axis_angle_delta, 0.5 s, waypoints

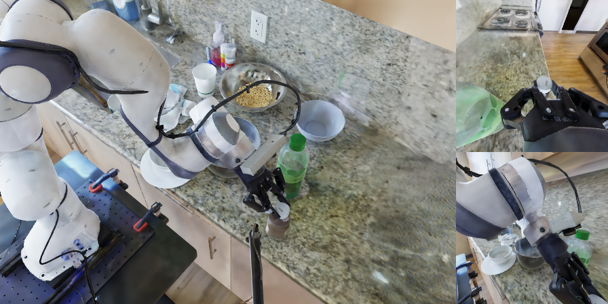R 365 -456 309, -4 -81 -59, -100 3 4, 39. Camera -66 -632 1181, 45 37 -81, 63 -78 -1

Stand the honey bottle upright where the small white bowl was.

position: 0.6 -0.4 -0.4; rotation: 0.08 -0.90 0.42 0.3; gripper: 0.0
